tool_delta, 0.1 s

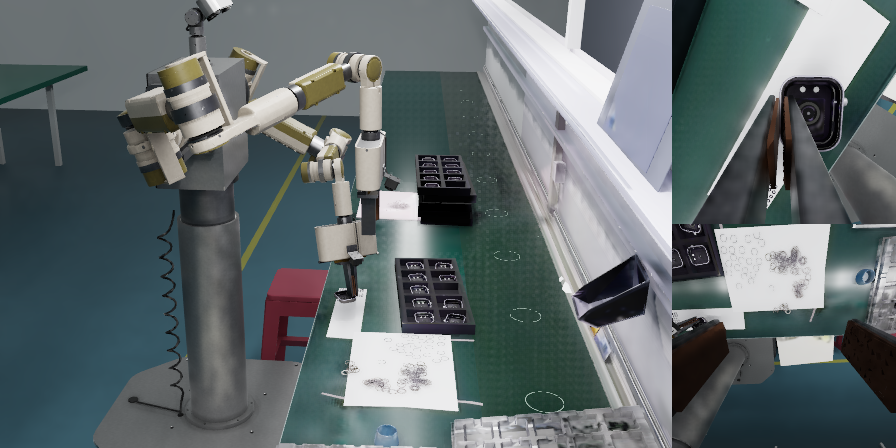R 69 527 1461, 2 100 -2, -13 -2 -99, 84. L 40 809 1741, 11 96 -26, -91 -1 -41, 3. Camera 869, 0 34 94, 100 0 0

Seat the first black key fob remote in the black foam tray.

R501498500 L500499486500500500497
